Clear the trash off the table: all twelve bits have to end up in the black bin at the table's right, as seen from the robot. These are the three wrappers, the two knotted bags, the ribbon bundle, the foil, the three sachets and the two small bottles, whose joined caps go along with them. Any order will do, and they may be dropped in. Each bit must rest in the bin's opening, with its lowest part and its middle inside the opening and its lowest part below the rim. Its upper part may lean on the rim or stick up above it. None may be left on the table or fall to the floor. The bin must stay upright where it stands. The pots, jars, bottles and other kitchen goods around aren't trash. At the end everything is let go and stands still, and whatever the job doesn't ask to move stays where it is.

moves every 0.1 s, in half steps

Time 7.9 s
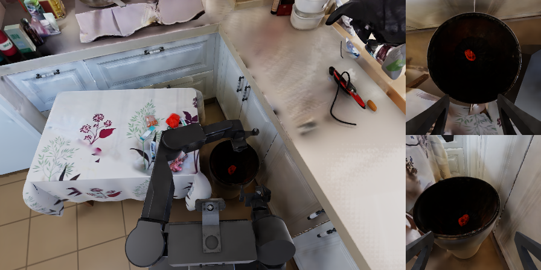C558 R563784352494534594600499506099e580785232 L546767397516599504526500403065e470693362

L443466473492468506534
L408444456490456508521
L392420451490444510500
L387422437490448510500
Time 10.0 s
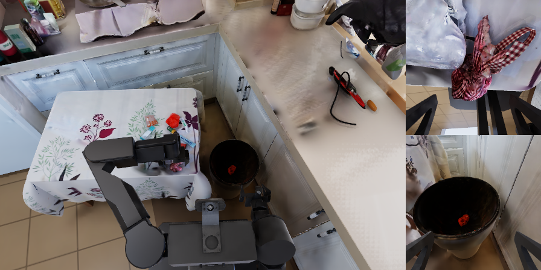C558 R563784352494534594600499506099e580785232 L469756362502598482599501513088e407690346

L498552496
L498530498e496542504
L500510504502498500460e496524502
L502506492498498498460
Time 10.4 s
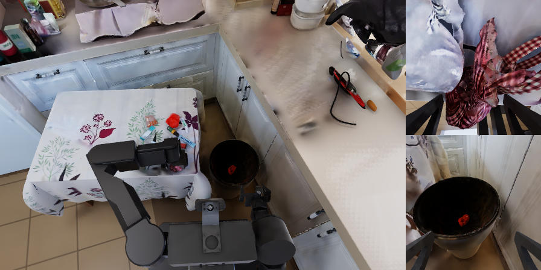C558 R563784352494534594600499506099e580785232 L469762362502598481599500513064e406698347

L500502500502500500460
L500500502502500500460
L498502502500500500461
L496504500500500502465
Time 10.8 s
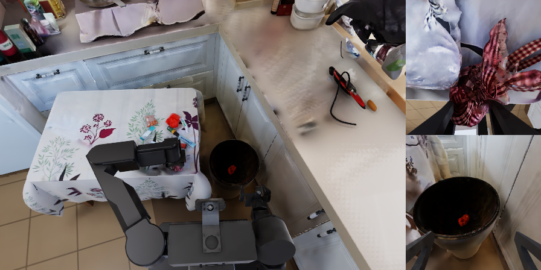C558 R563784352494534594600499506099e580785232 L470761362503598482599499513036e406698347

L494504500500500502465
L496504500500500502465
L496480500
L496456500
L502424504
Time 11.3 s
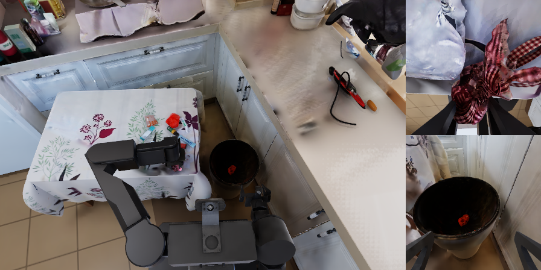C558 R563784352494534594600499506099e580785232 L469756362502598481599501513032e407694347

L512404509502500498469
L519424515504500498469
L521454515504500500469
L519482511
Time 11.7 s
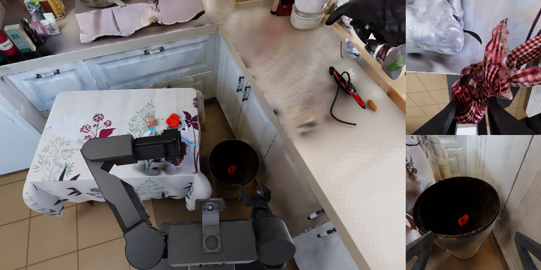C558 R563784352494534594600499506099e580785232 L471744363502599483599500513032e408683345

L512492507
L506494506
L506494506
L506494506
L506494506
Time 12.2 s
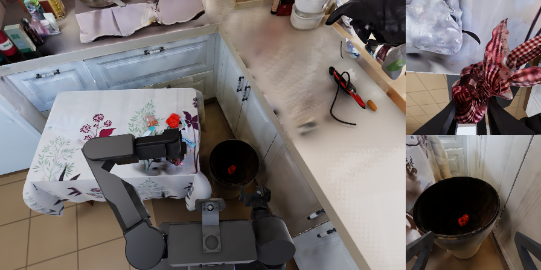C558 R563784352494534594600499506099e580785232 L472744363502598483599500513032e409683345

L506494504
L504494502
L502496500
hold
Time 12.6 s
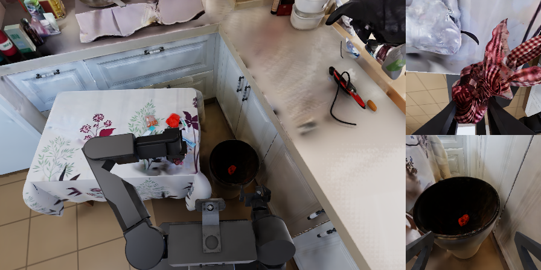C558 R563784352494534594600499506099e580785232 L472744364502598483599500513032e411682346

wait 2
L533500514504512498490
L565500529508524496490
L604504545512538497490
L621506556514544495490
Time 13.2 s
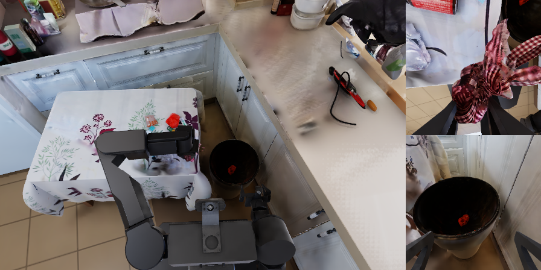C558 R563784352494534594600499506099e580785232 L488744369502599488599496491032e421682352

L625516560514542495490
L623524562516540495490
L617538562514540495490
L617552558512542495490
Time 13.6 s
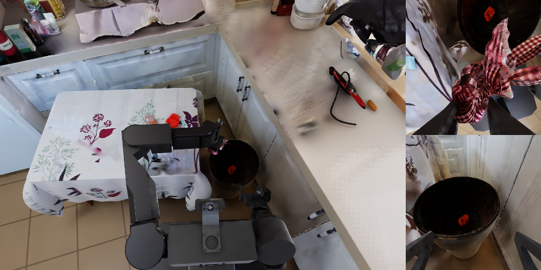C558 R563784352494534594600499506099e580785232 L515747381505600500589495455031e443683359

L611564557512540497490e603530521
L609568559512538497490e603534515
L605570561514538497490
L605578559512538495490
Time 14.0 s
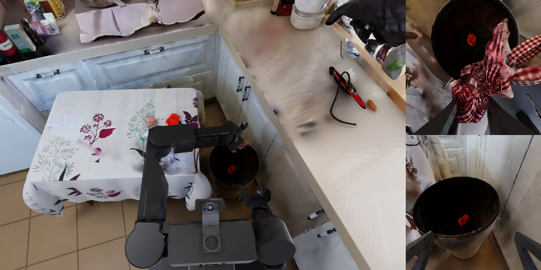C558 R563784352494534594600499506099e580785232 L539759392511599507568498426031e463689362

L572564545508524496490
L542542536506510498490
L511518523504504500527
L495508516502498500527
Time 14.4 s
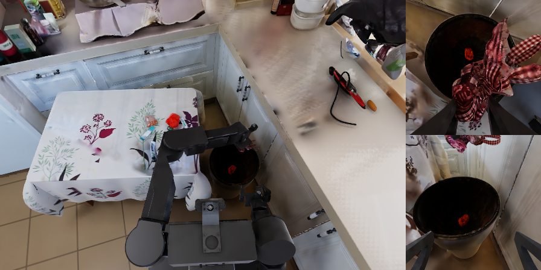C558 R563784352494534594600499506099e580785232 L548766396514599509560499420042e473696362

L494504508502500500523
L494506506502498500506
L494506506
L494506504
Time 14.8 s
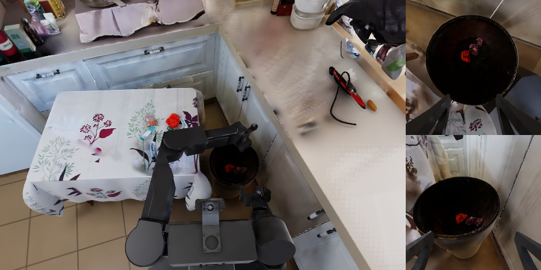C558 R563784352494534594600499506099e580785232 L549766397514599510560500420056e473696362

L496504502
L498504500
L498504498
L498504498
L498504498
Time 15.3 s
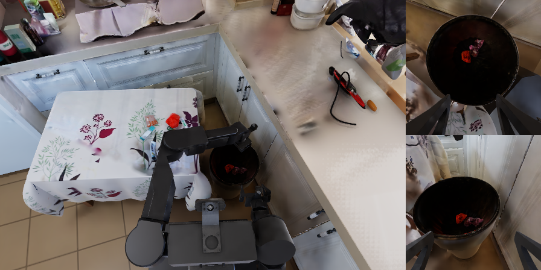C558 R563784352494534594600499506099e580785232 L548766397514599510560500420056e473696362

hold
hold
hold
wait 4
L470482495498512502540
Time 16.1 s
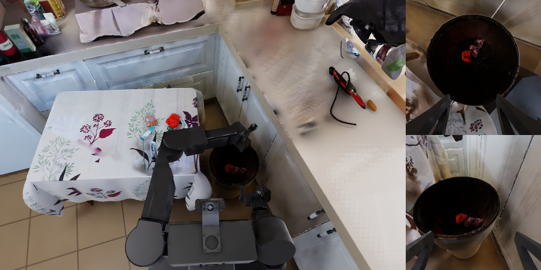C558 R563784352494534594600499506099e580785232 L548766397514599509559499419063e471695362

L443466487498522504540
L403444483500530506528
L389420481504538506509
L383422472504542506500
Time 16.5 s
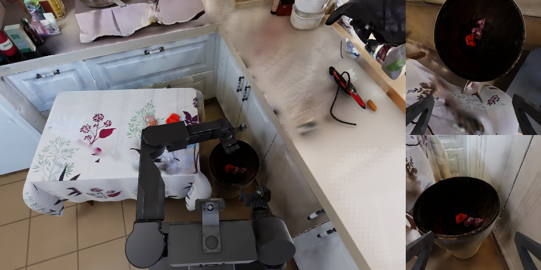C558 R563784352494534594600499506099e580785232 L528757394511599505539500408096e453688361

L383432466502542506500
L382446464500542506500
L377450466502542506500
L373458470502540506500e404450451
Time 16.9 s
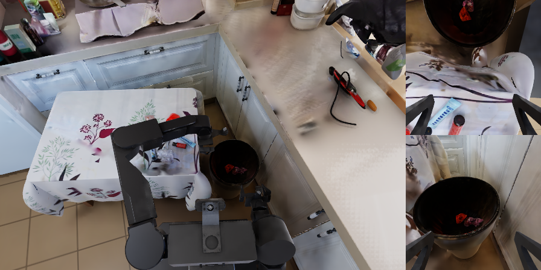C558 R563784352494534594600499506099e580785232 L502748387508600501509500400096e430681355

L373466468502540506500e412450446
L367478470502538510500
L369490470500538508500
L369496470500538508500
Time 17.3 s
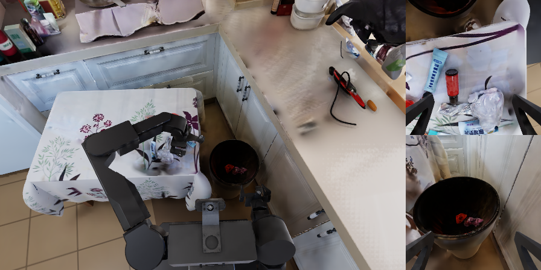C558 R563784352494534594600499506099e580785232 L478744382504600500481501402096e413676345

L371496470500538506500e429488443
L409496476500526504500e454482456
L441488487502514504500
L482490493502510502500
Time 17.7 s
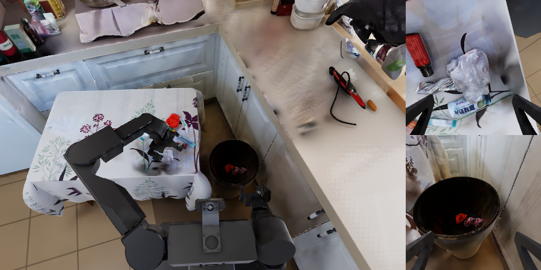C558 R563784352494534594600499506099e580785232 L456745378499600499462498407096e402675337

L502492498
L506492498
L506492498
L506492498
L506492498
L506492498
L504494500
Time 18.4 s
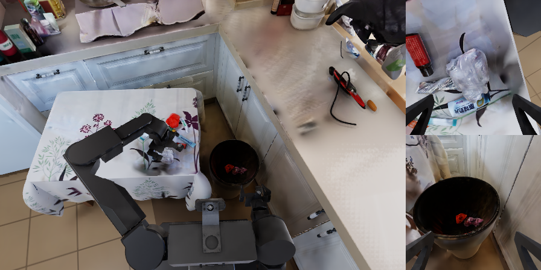C558 R563784352494534594600499506099e580785232 L456744377499600499461499408096e402675336

hold
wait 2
L504532500
L506566500500502498500
L506590490494504498500
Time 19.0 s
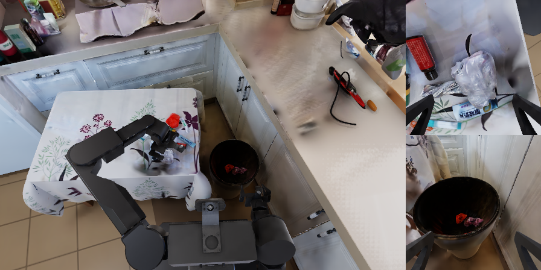C558 R563784352494534594600499506099e580785232 L457750379499600502459501409096e401679338

L503596486492502500500
L498562492
L498536494
L496518500500498498460
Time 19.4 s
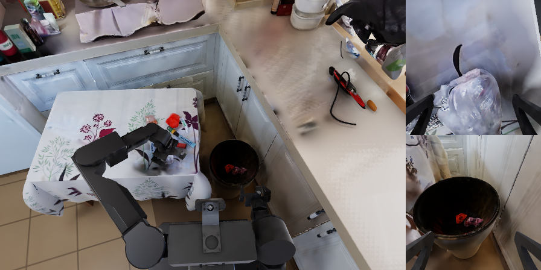C558 R563784352494534594600499506099e580785232 L458762377499600499458499409096e401688341

L498506498500498498460
L496508498498498500460
L494510496498500502460
L492514494496500502460
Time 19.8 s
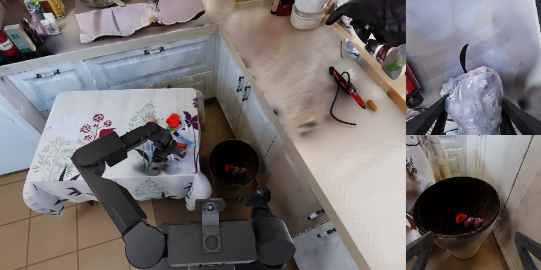C558 R563784352494534594600499506099e580785232 L458760378501600502459502409059e400688340

L494514494496498502460
L494514496496498502460
L494490494
L494464496
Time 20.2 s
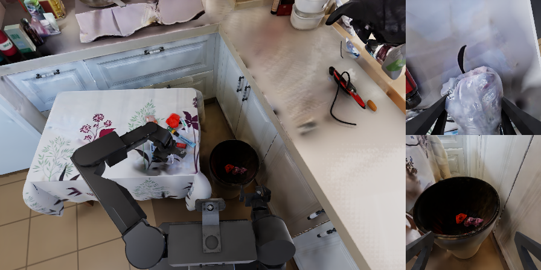C558 R563784352494534594600499506099e580785232 L458760378501600500459500409059e400687340

L500430504
L508406510504500500460
L517416519508500500460
L525444521508500500460
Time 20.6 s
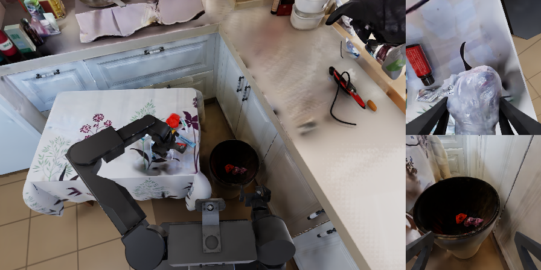C558 R563784352494534594600499506099e580785232 L460746376501600499459499409054e402676338

L515476513e524470503
L506486510e514478501
L499484514506498502490
L503484514
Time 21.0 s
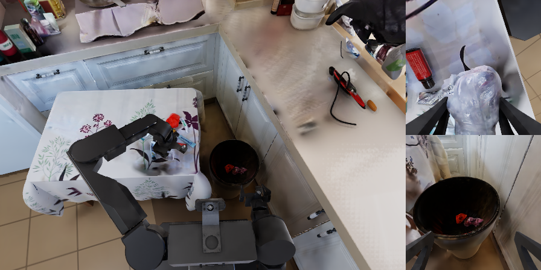C558 R563784352494534594600499506099e580785232 L460746376500600497459497409054e404674338

L505484512
L505484512
L504488510
L502494506
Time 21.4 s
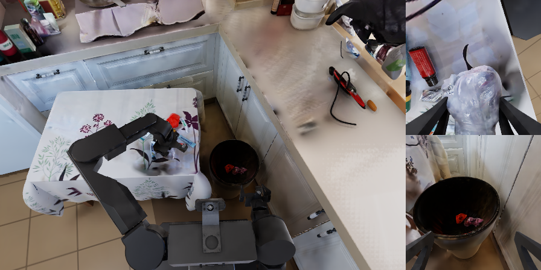C558 R563784352494534594600499506099e580785232 L460745377500600498459498409054e405673338

L502496504
L502496502
hold
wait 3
L532500508500490498490
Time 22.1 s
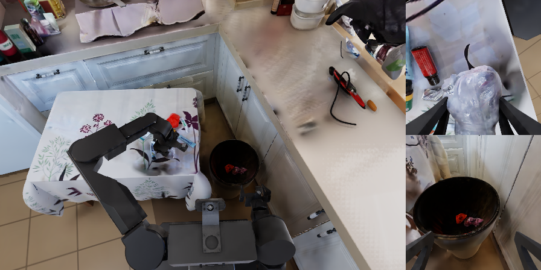C558 R563784352494534594600499506099e580785232 L462744378501600499461500408054e407673339

L563500513500480498490
L601502515498474496490
L617504520498466496490
L621510522498464496490
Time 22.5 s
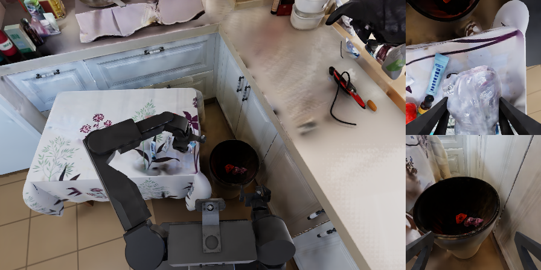C558 R563784352494534594600499506099e580785232 L483743383506600501485502401054e420670346

L621514524500464496490
L619524522498464496490
L621530522498464494490
L621546522496462494490
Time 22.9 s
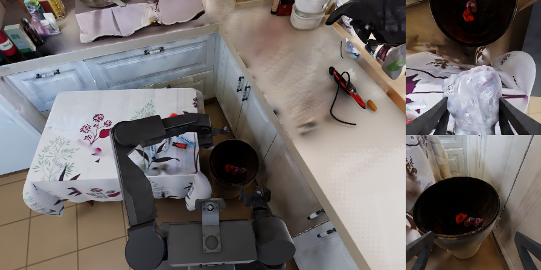C558 R563784352494534594600499506099e580785232 L508746389508600505515504401054e440670353

L619554520496462494490
L617560522498464492490e594562537
L615564520496464492490e593572530
L613572519494462490490
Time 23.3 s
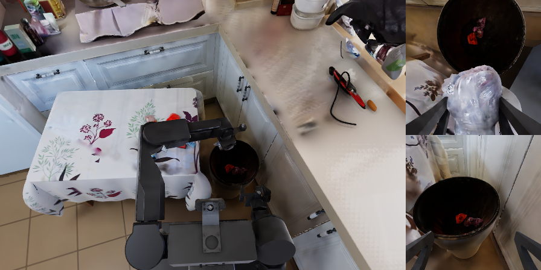C558 R563784352494534594600499506099e580785232 L532757394511599508542503409054e460681360

L613572521498460492490
L581554516498470494490
L552538508496482496490e544554504
L516518509496490498527e510534506
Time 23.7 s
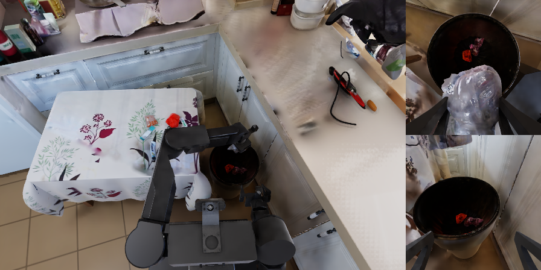C558 R563784352494534594600499506099e580785232 L548766397513599511557502418055e475690361

L500510508496494498527
L494506502498498500523
L492508500498498500505
L492508498
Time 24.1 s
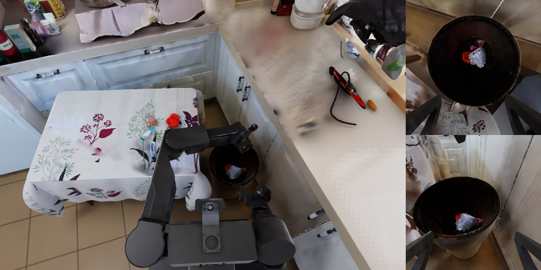C558 R563784352494534594600499506099e580785232 L548766397514598511558501418078e475692361

L494508498
L496506496
L496502498
hold
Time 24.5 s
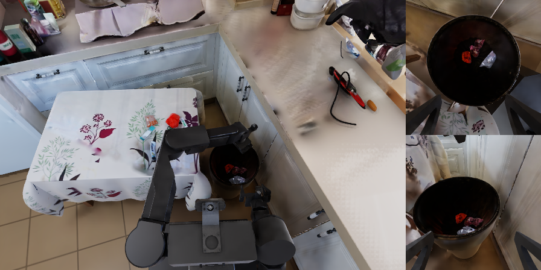C558 R563784352494534594600499506099e580785232 L548766397514599511558501419078e475692361

L496502502
L496502502
hold
hold
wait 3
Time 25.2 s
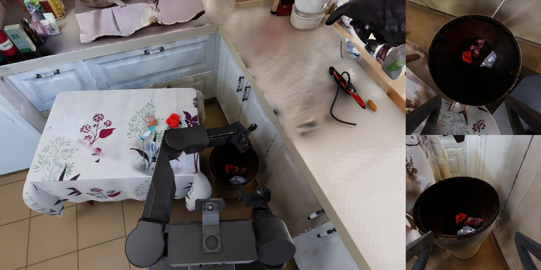C558 R563784352494534594600499506099e580785232 L548766398514599511559501419078e473692361

L472484497498492500476
L442466493496482502476
L404444491496476502487
L390420491498470502500
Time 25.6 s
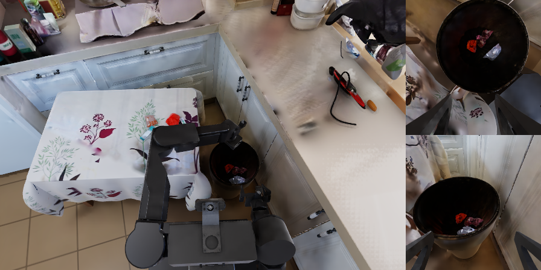C558 R563784352494534594600499506099e580785232 L533761397510599508573498431053e462687361

L383422482498470502500e383454486
L385434476498474502500e387464481
L385450474496474500500
L377458476494472502500
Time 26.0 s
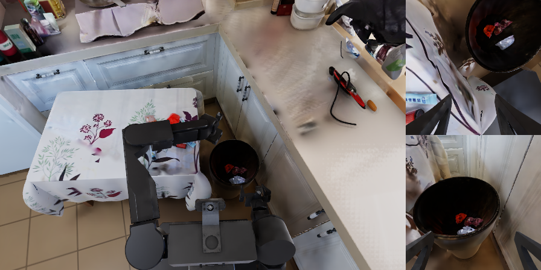C558 R563784352494534594600499506099e580785232 L507749394507600507588497452053e439680357

L371462482496470504500
L369472484498468504500
L369484480496470504500
L367494478494470504500
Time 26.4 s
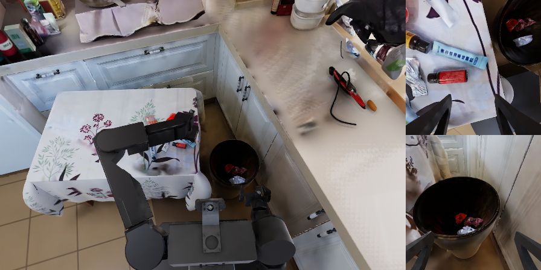C558 R563784352494534594600499506099e580785232 L480744392504600504597497475053e418676348

L365498482496468504500
L365498484496468504500e413504442
L365496484496466504500e419504438
L365498486496466504500
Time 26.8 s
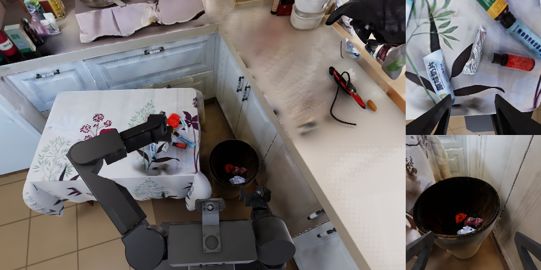C558 R563784352494534594600499506099e580785232 L452745388502600500600498501053e401677337

L400496489498476504500
L436494497500484502500
L476494501
L494494506
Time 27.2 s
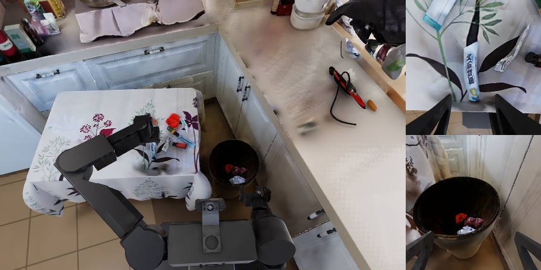C558 R563784352494534594600499506099e580785232 L441745386501600498599499511053e395677331

L498494506
L498494506
L498494506
L498494506
L498496504
L498498504
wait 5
L502534496502496500500
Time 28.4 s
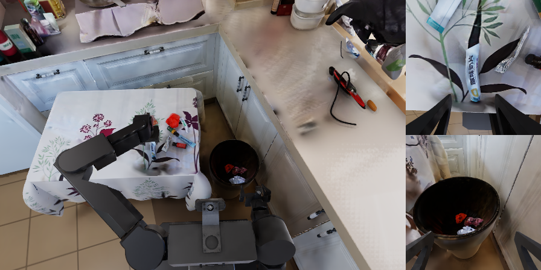C558 R563784352494534594600499506099e580785232 L440744387500600500599500512053e395678331

L504568494502494500500
L509594482494498500500
L509600478492500500500
L511564482
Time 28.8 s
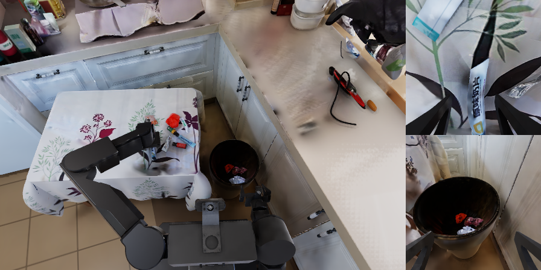C558 R563784352494534594600499506099e580785232 L439760388498600501599502516053e395685334

L513536485496504496500
L512514491498504496460
L510506490498502498460
L508504490498502498461
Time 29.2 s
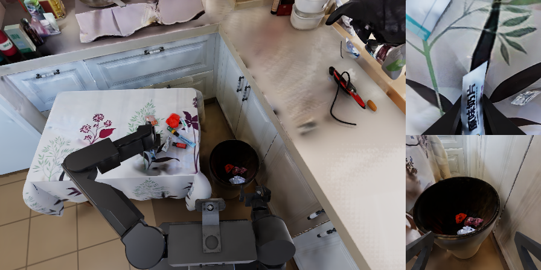C558 R563784352494534594600499506099e580785232 L439762387498600501599502516021e395687335

L510504490498502498480
L508504490498502498482
L510504490498504498482
L506504492498502498483
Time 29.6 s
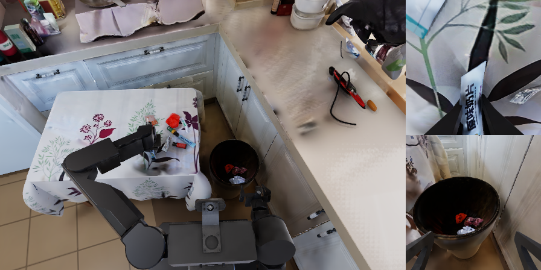C558 R563784352494534594600499506099e580785232 L439762387499600500599501516018e395687335

L504480494
L502454496
L506420500
L510396506
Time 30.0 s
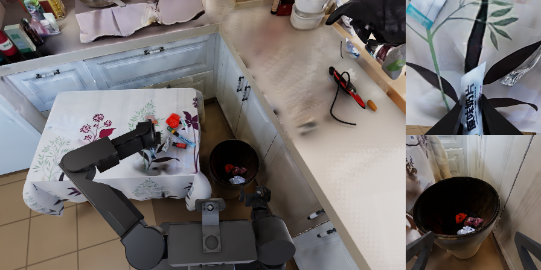C558 R563784352494534594600499506099e580785232 L441753386500600498599500516018e395683334

L516422509
L522456507
L518484503
L508494504
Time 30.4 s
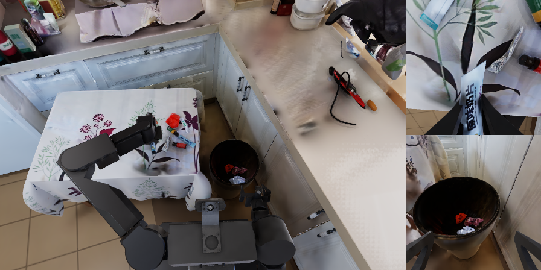C558 R563784352494534594600499506099e580785232 L443744386500600500599500515018e397677333

hold
hold
L500496502
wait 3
L536498506504506500490
L568498509506512500490
L612498511508520498490
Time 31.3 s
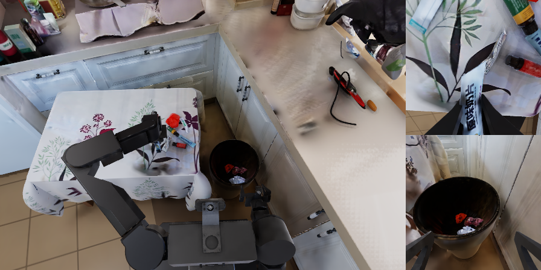C558 R563784352494534594600499506099e580785232 L452743388500600503599500512018e402676337

L632504508510524496490
L640510507510526498490
L640506505510526498490
L640506509510524496490e587530560
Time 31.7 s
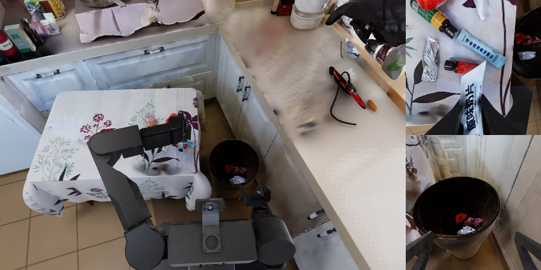C558 R563784352494534594600499506099e580785232 L479743390502599512600499494018e418678349

L636508512510522496490e590536554
L631522514508520496490
L629524518510520496490
L627532522512518497490
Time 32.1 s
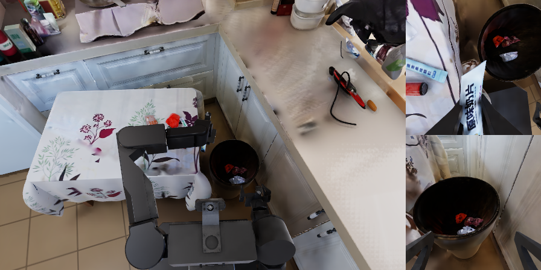C558 R563784352494534594600499506099e580785232 L507747392506598519597499477018e438684358

L623542522512518497490
L621554518510518496490
L615562520510516498490
L611568521510516498490
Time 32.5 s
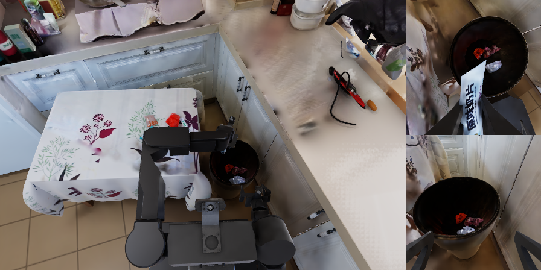C558 R563784352494534594600499506099e580785232 L533757395513596526592498462018e458693363

L607574521512516499490e594574504
L573558520508510500490e566562501
L546544508498504500490
L513516515502498500526
